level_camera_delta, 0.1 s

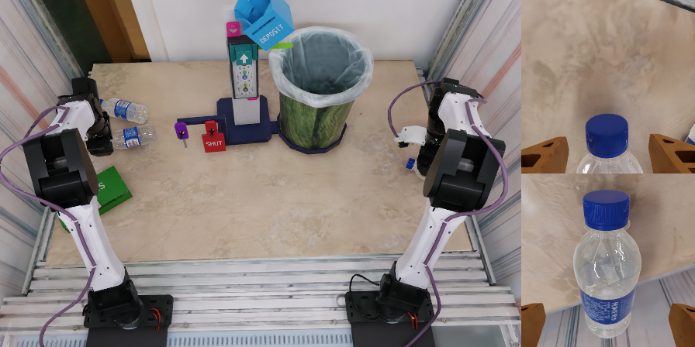R 461 882 539, 26 96 -7, 42 -5 90, 80. L -460 917 628, -22 94 25, -23 -30 93, 48. Camera 967, 0 87 49, 100 1 0

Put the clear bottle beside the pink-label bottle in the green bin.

R500500500500500500501 L498512506501503498501
